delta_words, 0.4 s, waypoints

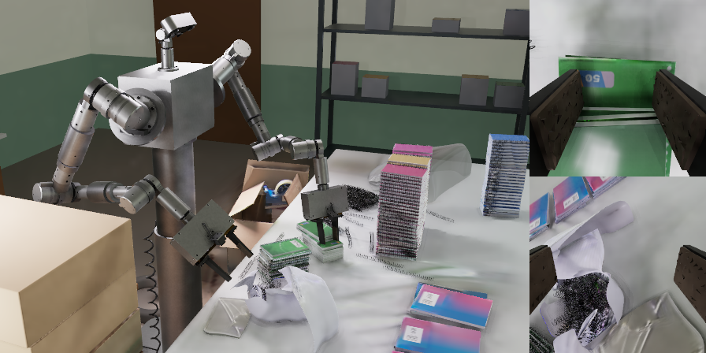R -69 722 1332, 73 63 -27, -60 40 -70, 78. L 208 850 1744, 13 97 -23, -87 0 -49, 45. Camera 922, 0 34 94, 100 0 0

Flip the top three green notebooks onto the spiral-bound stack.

R close 1 L right 1 up 10 tipnear 1 cw 2 tipright 2 open 33
